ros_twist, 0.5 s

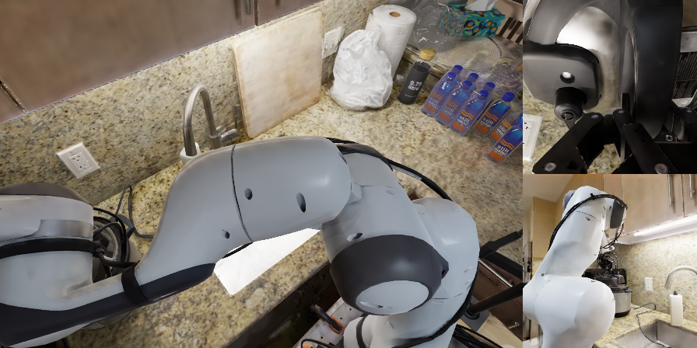R 558 484 321, 41 11 -90, -23 97 1, 28. Camera 102 296 889, 44 -40 -80, -67 -74 0

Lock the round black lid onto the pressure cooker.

twist: {linear: {x: 0.023, y: -0.054, z: -0.010}, angular: {x: 0.01, y: -0.08, z: 0.04}}
gripper: {position: 0.001}
